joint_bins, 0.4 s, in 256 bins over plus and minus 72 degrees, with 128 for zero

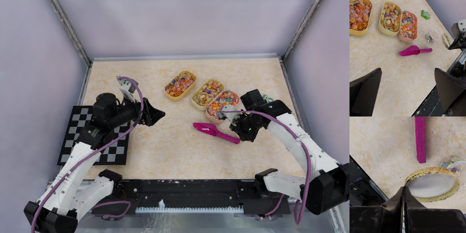R joints 21 66 58 -68 -11 -39, 181 -222 143, 14 28 -95, 88 -48 -1, 1. L joints -21 48 47 -18 27 -20, 240 125 273, 63 -72 -29, -57 -68 47, 86. Camera -171 20 953, 49 3 -87, 1 -100 -4

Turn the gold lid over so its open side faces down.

126 131 120 171 100 185 0 134 133 120 153 163 145 255
